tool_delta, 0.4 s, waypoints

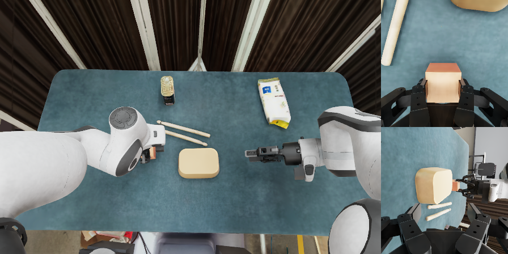R 211 724 165, -91 41 3, -41 -91 1, 72. L -167 815 208, 0 100 0, 9 0 -100, 42. Camera 860, 0 94 35, 100 0 0

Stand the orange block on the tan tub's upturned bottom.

R501504494500501500499 L500500500500500500460
